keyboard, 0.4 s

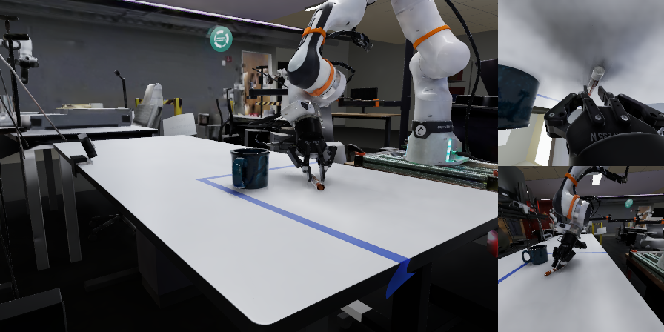R 174 194 872, 3 75 -66, 100 1 5, 32. Camera 218, 0 19 98, 100 1 0

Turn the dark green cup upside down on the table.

> a10 r52 i7 e3 l1 x1
